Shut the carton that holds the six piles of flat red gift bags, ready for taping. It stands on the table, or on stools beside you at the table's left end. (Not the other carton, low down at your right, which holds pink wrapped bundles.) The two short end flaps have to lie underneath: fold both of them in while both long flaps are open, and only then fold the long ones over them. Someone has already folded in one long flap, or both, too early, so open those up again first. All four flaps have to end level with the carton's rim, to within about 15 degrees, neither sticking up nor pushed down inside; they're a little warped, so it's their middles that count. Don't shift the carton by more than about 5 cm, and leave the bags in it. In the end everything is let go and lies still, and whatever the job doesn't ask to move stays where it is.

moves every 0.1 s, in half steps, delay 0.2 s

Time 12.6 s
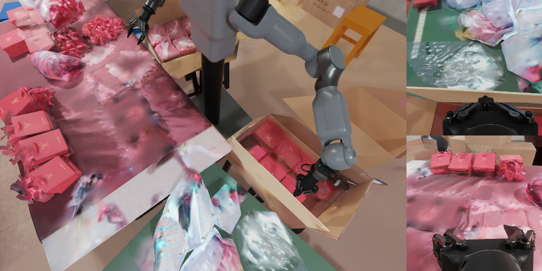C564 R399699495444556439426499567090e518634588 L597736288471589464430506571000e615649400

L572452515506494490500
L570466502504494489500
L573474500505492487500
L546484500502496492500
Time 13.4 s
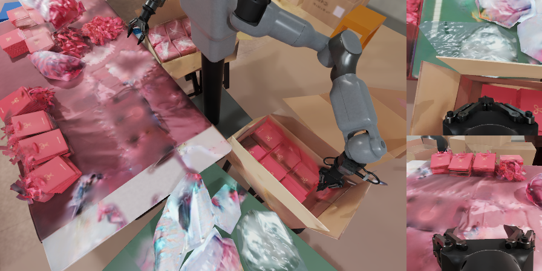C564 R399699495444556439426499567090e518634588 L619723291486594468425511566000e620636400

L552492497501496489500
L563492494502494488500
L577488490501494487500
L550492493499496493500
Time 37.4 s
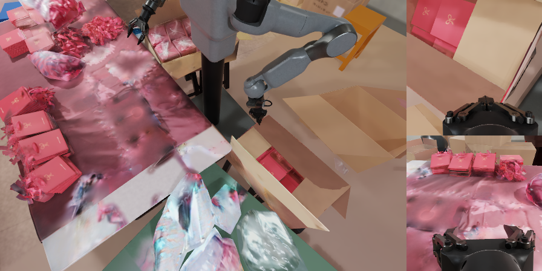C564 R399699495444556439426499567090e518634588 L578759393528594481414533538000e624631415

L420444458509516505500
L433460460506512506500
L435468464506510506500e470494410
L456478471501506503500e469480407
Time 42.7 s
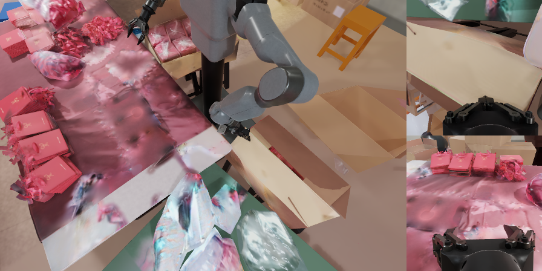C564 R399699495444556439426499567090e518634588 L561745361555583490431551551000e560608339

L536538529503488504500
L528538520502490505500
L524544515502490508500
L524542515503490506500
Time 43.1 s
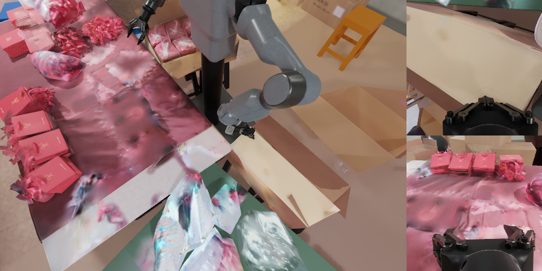C564 R399699495444556439426499567090e518634588 L567753367552585495425548546000e563612340

L517526510500494504500
L513522505500496504500
L509524505502496505500
L509522505502496505500
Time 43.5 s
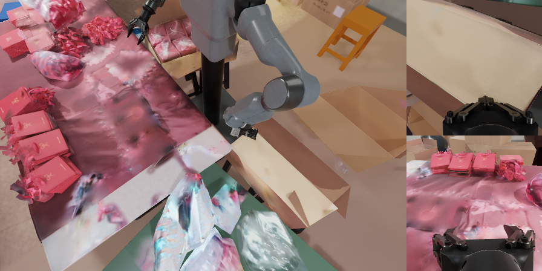C564 R399699495444556439426499567090e518634588 L570759369548588498421544544000e564615340

L507518504501496503500
L506514501501496503500
L503508499
L503508499e484500496
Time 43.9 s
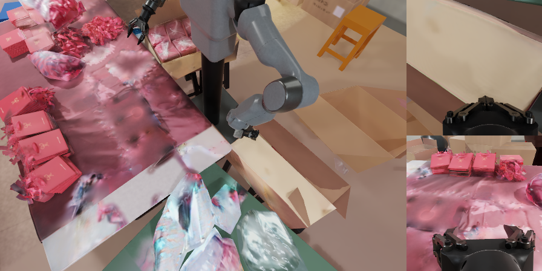C564 R399699495444556439426499567090e518634588 L571763370545589500419541542000e564616340

L503510502501498503500e482500495
L503510502500496504500
L506510501
L504508500
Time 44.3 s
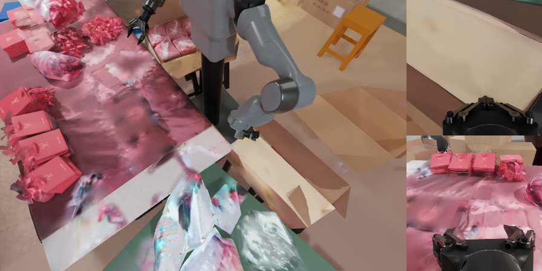C564 R399699495444556439426499567090e518634588 L571765370543590501417539541000e562616339

L504504500
L500500500
hold
hold
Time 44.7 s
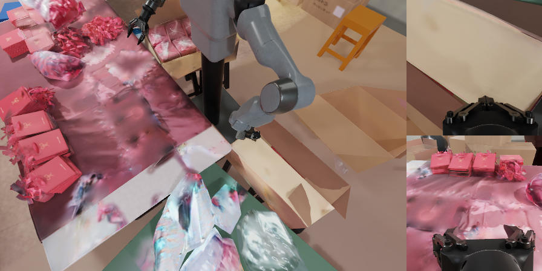C564 R399699495444556439426499567090e518634588 L572766370543590502417539540000e563616340

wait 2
L495484502498496503500
L488466500497492505500
L479444504496492503540
L469430503495492502540
L459416504493492508540
L452412508494492515540
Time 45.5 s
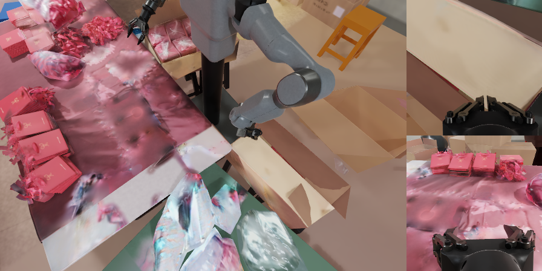C564 R399699495444556439426499567090e518634588 L570755368543590500415540534028e583614351

L456398489489492519540e623506641
L470394481489496519536
L485410490493498517520
L490424490494500515508e537452569
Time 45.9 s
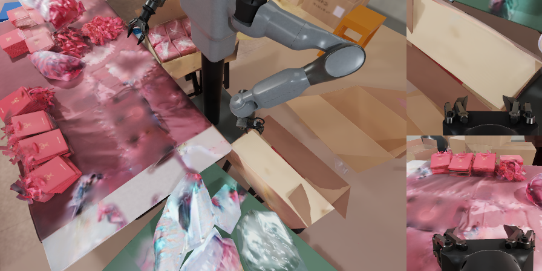C564 R399699495444556439426499567090e518634588 L564739369534594498410534529075e611618375

L495446493494500510500e517444532
L500464496497502505500
L500484500
L498496499
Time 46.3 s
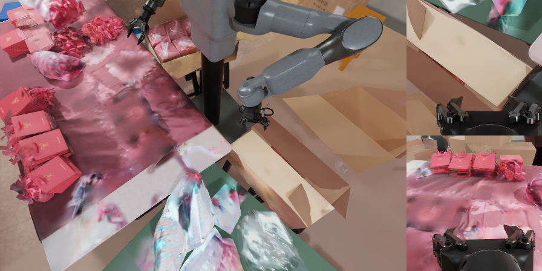C564 R399699495444556439426499567090e518634588 L562725367526596494408527528089e620612389

hold
hold
hold
hold
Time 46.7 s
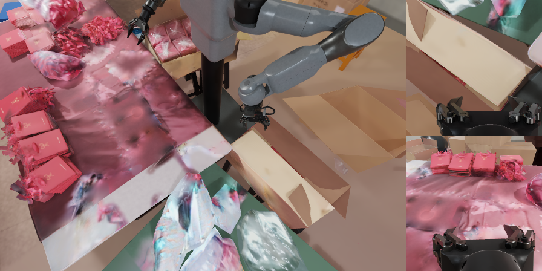C564 R399699495444556439426499567090e518634588 L562724367525597494408526528089e620610391

hold
hold
hold
hold
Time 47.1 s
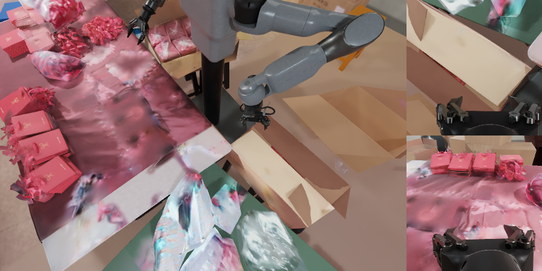C564 R399699495444556439426499567090e518634588 L562724367525597494408526528089e620610391

hold
hold
hold
hold
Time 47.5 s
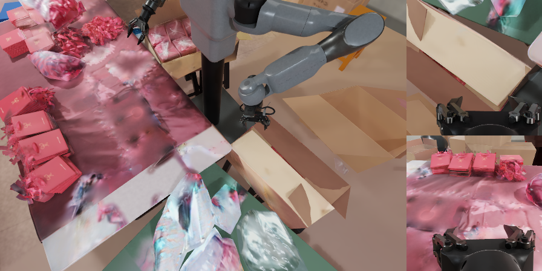C564 R399699495444556439426499567090e518634588 L562724367525597494408526528089e620610391

done
